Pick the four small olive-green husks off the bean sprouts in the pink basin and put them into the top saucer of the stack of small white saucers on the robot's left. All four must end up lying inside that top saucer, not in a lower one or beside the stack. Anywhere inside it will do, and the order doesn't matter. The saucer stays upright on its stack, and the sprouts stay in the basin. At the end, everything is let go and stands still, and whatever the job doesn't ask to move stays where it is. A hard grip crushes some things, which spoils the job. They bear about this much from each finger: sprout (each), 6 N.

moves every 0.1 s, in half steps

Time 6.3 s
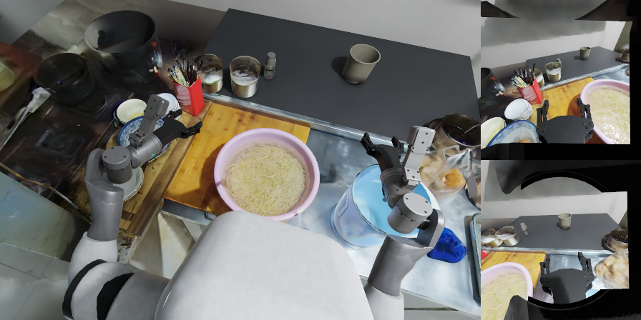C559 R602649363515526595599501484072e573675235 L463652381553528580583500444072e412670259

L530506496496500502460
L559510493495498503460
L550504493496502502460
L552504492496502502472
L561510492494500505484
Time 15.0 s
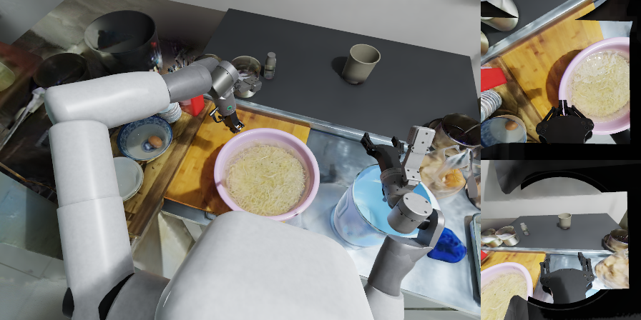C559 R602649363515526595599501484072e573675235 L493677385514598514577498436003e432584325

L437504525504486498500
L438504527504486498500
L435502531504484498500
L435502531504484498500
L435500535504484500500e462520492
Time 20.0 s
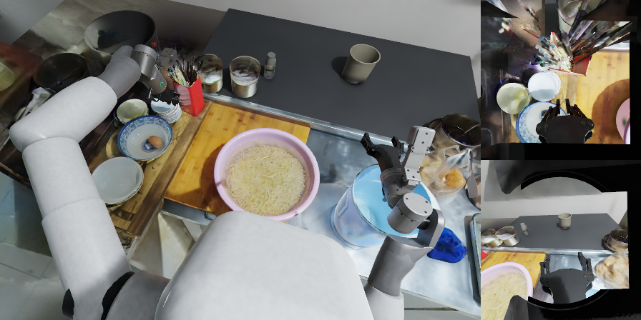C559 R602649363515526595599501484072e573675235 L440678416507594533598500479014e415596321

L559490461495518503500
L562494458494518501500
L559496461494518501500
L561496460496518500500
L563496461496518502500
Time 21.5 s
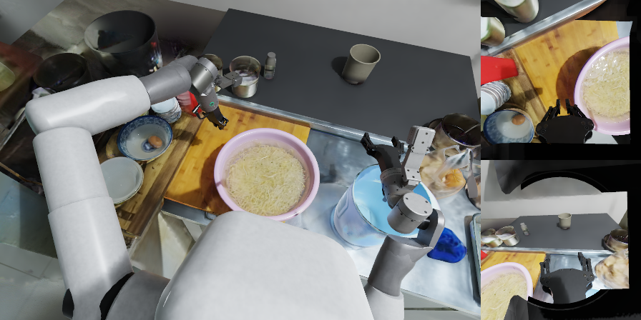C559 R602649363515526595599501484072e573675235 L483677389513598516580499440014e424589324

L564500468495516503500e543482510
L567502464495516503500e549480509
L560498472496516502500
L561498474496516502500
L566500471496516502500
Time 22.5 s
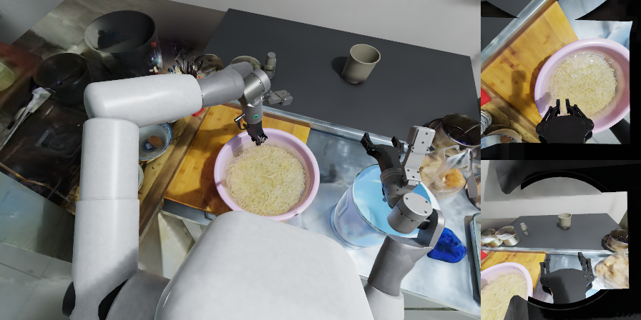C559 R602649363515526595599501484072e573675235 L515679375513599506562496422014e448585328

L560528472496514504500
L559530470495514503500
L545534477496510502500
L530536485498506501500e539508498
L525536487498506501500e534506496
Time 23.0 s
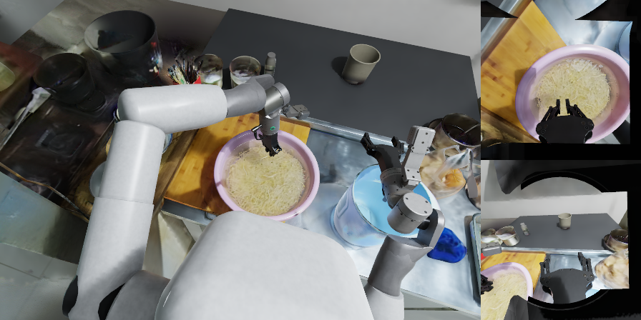C559 R602649363515526595599501484072e573675235 L526687369512599501555495417014e459590328

L515528495
L512520496
L508520494
L504518498500502500500
L501518497
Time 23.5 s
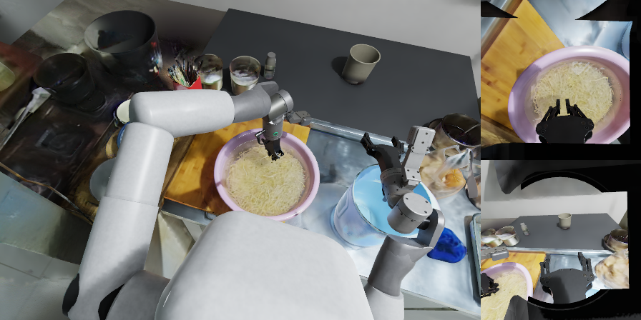C559 R602649363515526595599501484072e573675235 L528691369511599501554495416014e462592328

L504516498
L504516498
L504518498
L501512497
L501506497
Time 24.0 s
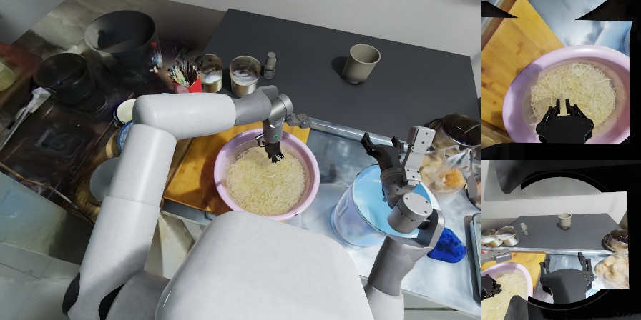C559 R602649363515526595599501484072e573675235 L528694368511599501554495416014e463594329

hold
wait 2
L504514503
L508528503
L507530501
L503526501
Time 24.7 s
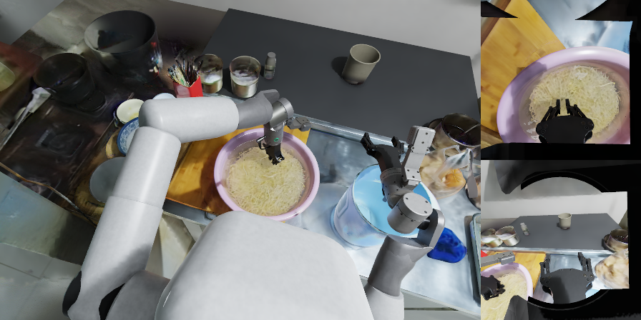C559 R602649363515526595599501484072e573675235 L530699369511599501553495416014e465597329

L501520502
L500516500
L502512499
L502512499
L500510500500502500492
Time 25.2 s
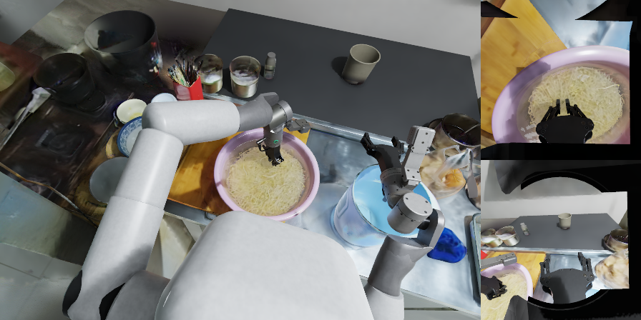C559 R602649363515526595599501484072e573675235 L530701369511599501553495416013e466599329

L500508500500502500492
L499508498500500500495
L500506496
L501506493
L501506493
L501504493
L502494495
L502484495
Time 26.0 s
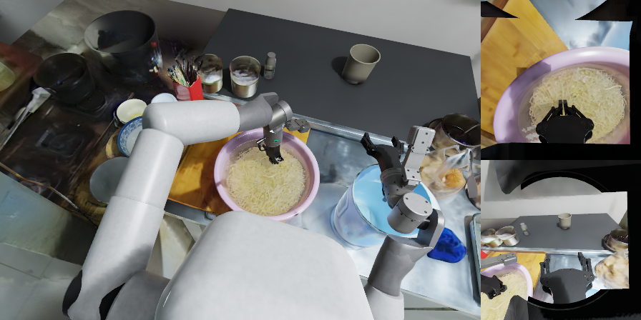C559 R602649363515526595599501484072e573675235 L530702370511599502553496416003e466599329

L502462495
L500442500
L501454506
L501478506
L501494502
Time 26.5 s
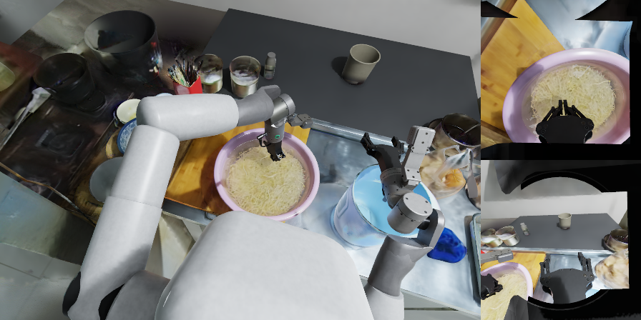C559 R602649363515526595599501484072e573675235 L530695369511599501553495415003e465594328

L499494503
L499494503
L499494503
L501496502
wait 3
L491468505
L484438508500496500500
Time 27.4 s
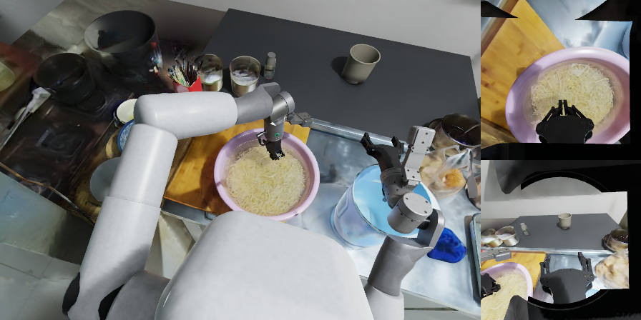C559 R602649363515526595599501484072e573675235 L528691369511599501554495416003e462592328

L458426523503488496500
L435432531505484497500
L421454535505484497500
L429474532505486497500
L431486528505486497500
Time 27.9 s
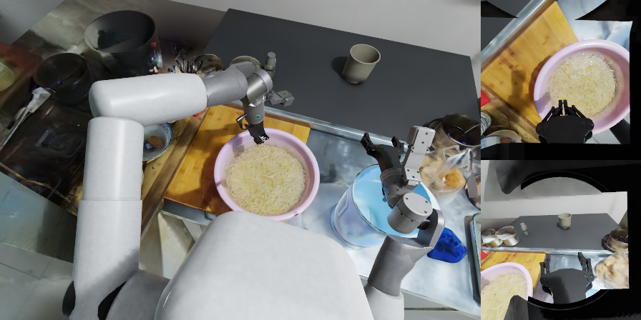C559 R602649363515526595599501484072e573675235 L513678376513599506564496423003e448584327

L433490527505484497500
L432494530504484498500
L432498530504484498500
L432498530505484497500e442514496
L431500528505484497500e439518495
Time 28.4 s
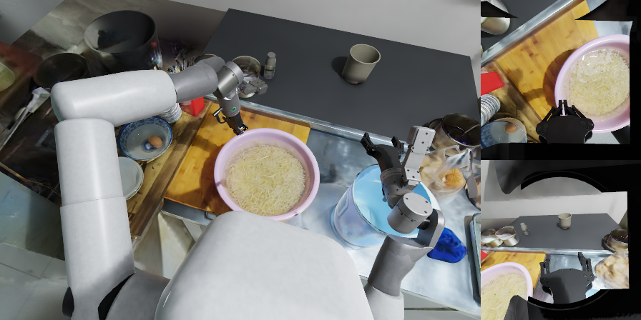C559 R602649363515526595599501484072e573675235 L496677384514598512574498432003e435583325

L435502526504486498500
L436504528504486498500
L433504532504484498500
L431502532504482498500
L433500536506482499500e458520492
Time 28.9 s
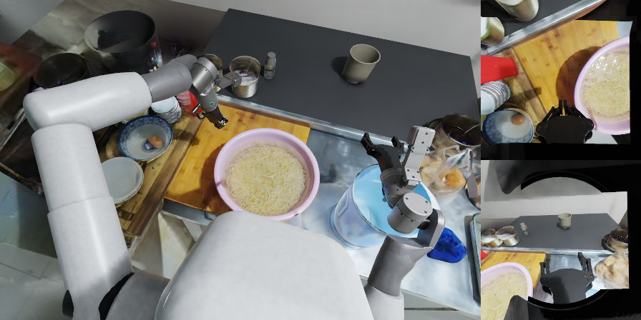C559 R602649363515526595599501484072e573675235 L480677391513598517582499443003e425585323

L432500539506482499500e457524490
L436504532504484496500
L435502535505482497500
L434502538505480497500
L435504540504482498500
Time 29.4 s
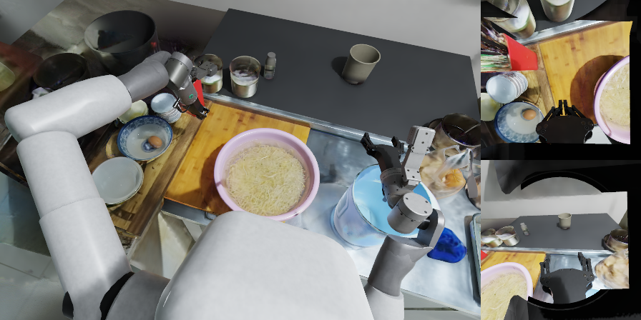C559 R602649363515526595599501484072e573675235 L466676399513596523589500454003e417589321

L432504539504482498500
L433504541506482499500
L433504541506480499500
L435506540504480498500
L434506542505480497500
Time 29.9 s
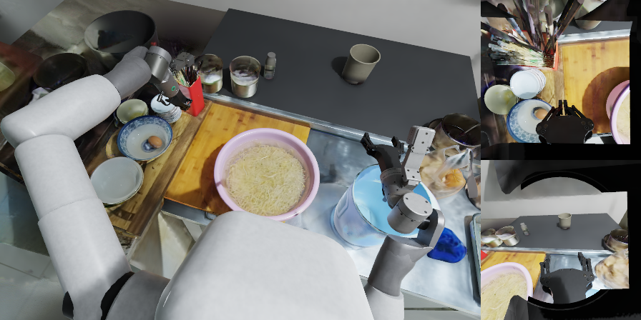C559 R602649363515526595599501484072e573675235 L451677409510595529595499468003e415591320

L435508544506482499500e497524504
L435512544504482500500e502528508
L439516544505480497500
L441516543506482499500
L450522539504484500500
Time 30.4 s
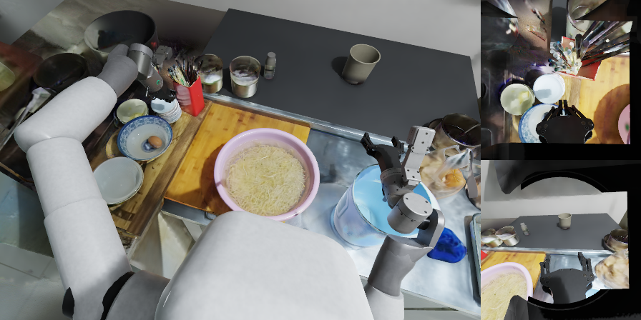C559 R602649363515526595599501484072e573675235 L434679421506593536599499485003e416598322

L459526534504488500500
L469528527504490500500
L472524521503492501500
L481518516503494501500
L486516512
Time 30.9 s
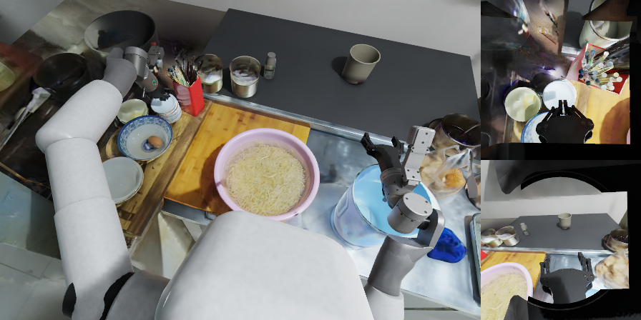C559 R602649363515526595599501484072e573675235 L427684426504592539600499492003e420602325

L491516509
L493518508501498502500
L493516508
L492516506
L493516508500498500500
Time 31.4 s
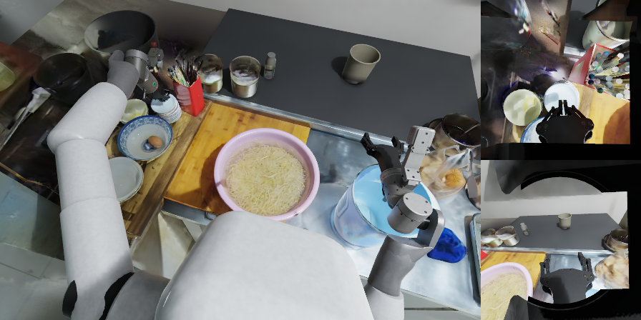C559 R602649363515526595599501484072e573675235 L426687428503592539600499493003e423605326

L492514506
L496508502501498502511
L497504499501500502511
L500502500500500500509
hold
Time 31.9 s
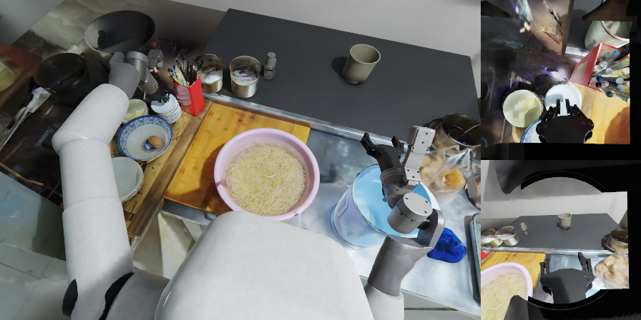C559 R602649363515526595599501484072e573675235 L425688429502592540600500495014e424606327

hold
hold
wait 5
L508476489500506500500
L517454476497510499500
L532446466496520500500
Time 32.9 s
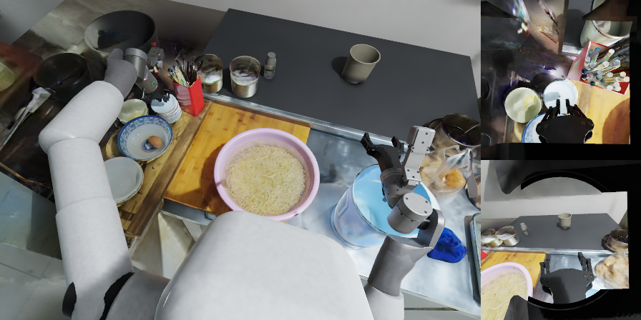C559 R602649363515526595599501484072e573675235 L428684425504593538599500489014e420602325

L545454460494528501500
L537470468496522500500
L537478468496524500500
L545484457494532501500
L557486453492536502500
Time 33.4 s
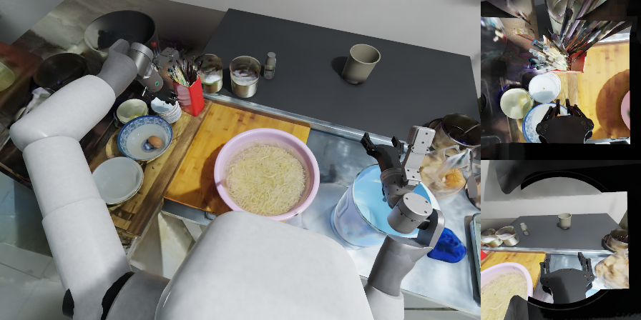C559 R602649363515526595599501484072e573675235 L439678416511595531594500465014e415595321

L556490456494536501500
L556496456495536503500e492492493
L559496457495536503500e496494496
L563496457494536501500
L563496457495536503500
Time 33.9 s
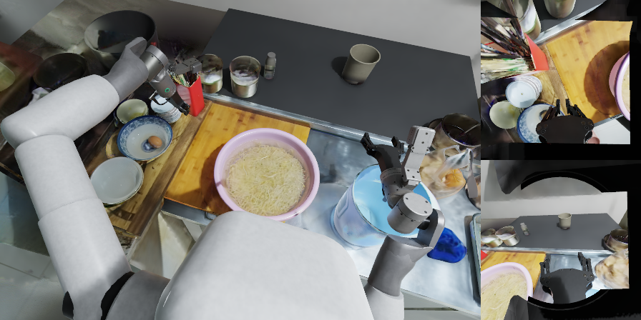C559 R602649363515526595599501484072e573675235 L452678404517596520578500437014e415592320

L563496457496536504500
L563496457496536504500
L543496474499522503500e504500503
L541498475499522503500e504504503
L552500465497528504500
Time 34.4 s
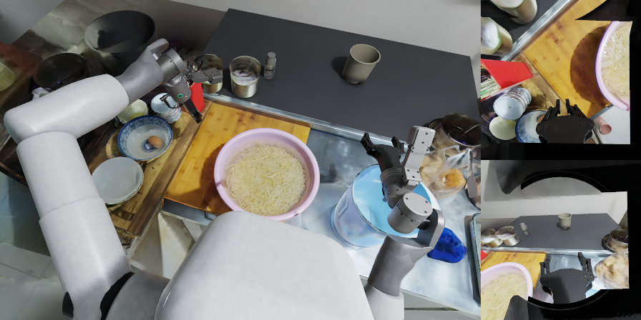C559 R602649363515526595599501484072e573675235 L465677396517598513559500420014e417589321

L547498469496522502500
L548496471497522504500
L551498468498528505500
L550498470499526503500
L546498472499524503500e513502507
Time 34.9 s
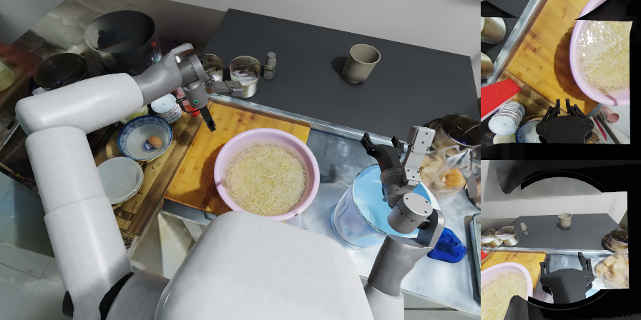C559 R602649363515526595599501484072e573675235 L476677388517598507543500410014e422587322

L553498467500528504500e520502508
L555500468498522501500
L554504468499524503500
L557506467498528505500
L553506467498524505500
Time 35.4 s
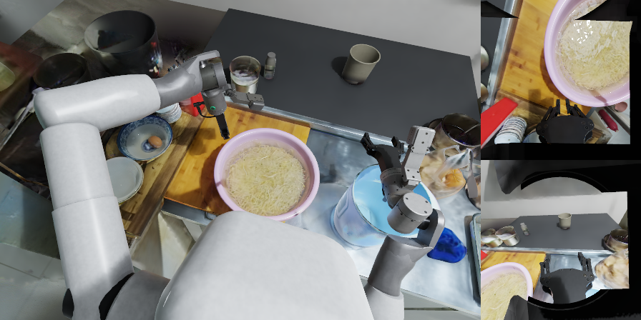C559 R602649363515526595599501484072e573675235 L490678380514599503520500402014e429586325

L545518470500522504500
L551528468500526504500e529516512
L550530466499526503500e530518514
L542536472498518501500
L527540482499512503500
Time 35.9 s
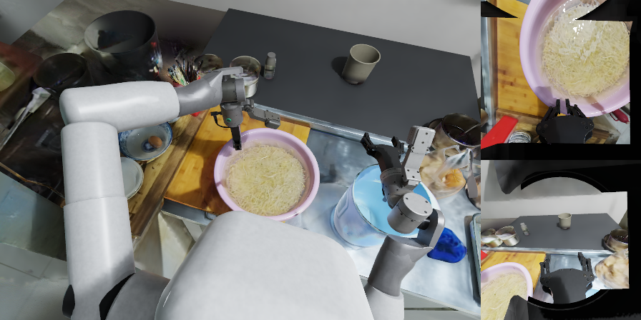C559 R602649363515526595599501484072e573675235 L499684374511599500504500400014e435588327

L522540486499510503500
L517532494501508502500
L513522495502506499500
L508518498
L505516497
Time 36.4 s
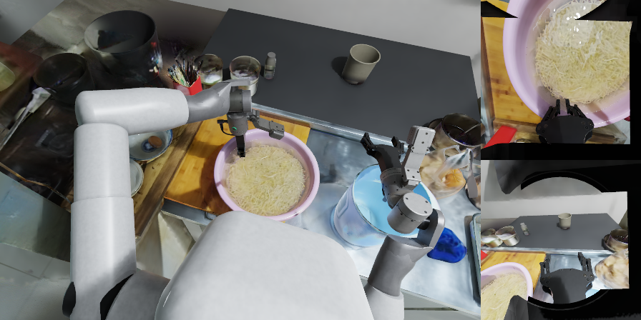C559 R602649363515526595599501484072e573675235 L503692372510599500498500400014e439592329

L504516498
L504514498
L504514500500502500500
L504514500
L503512501e499516503
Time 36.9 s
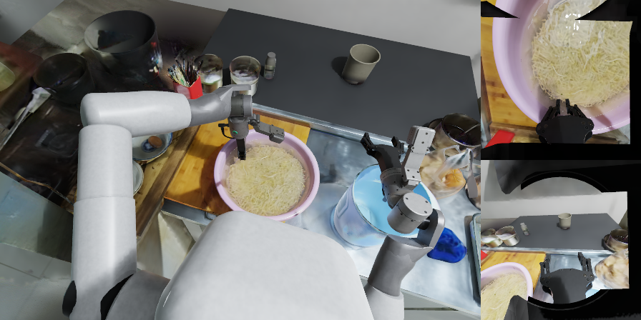C559 R602649363515526595599501484072e573675235 L503696371510600500497500400014e440594329

L501506502e496512502
hold
hold
hold
L501498502500492500500
L501498502501482502500
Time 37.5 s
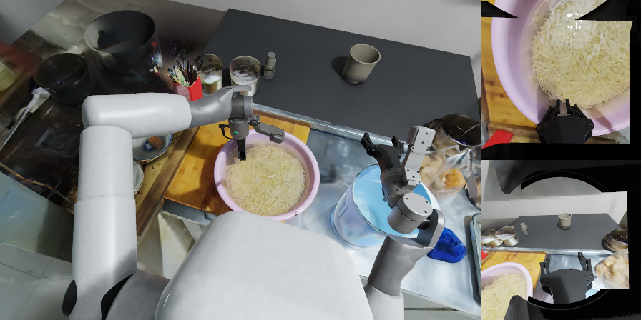C559 R602649363515526595599501484072e573675235 L503696371509600500501500400014e440596330

L504500503501476502500
L505502502499472503500
L505504502499470503500
L507504501499470503500
L509506500499472503500e513510503
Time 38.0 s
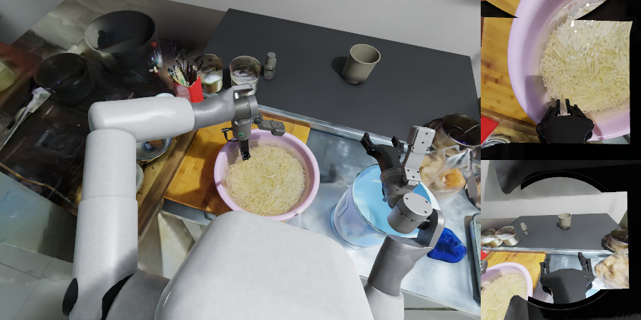C559 R602649363515526595599501484072e573675235 L504696372507600501524500403014e440600330

L507510501499474503500e515506504
L502514504502480504500
L500520504501484502500
L502520499498492501500
L500518500e519486502
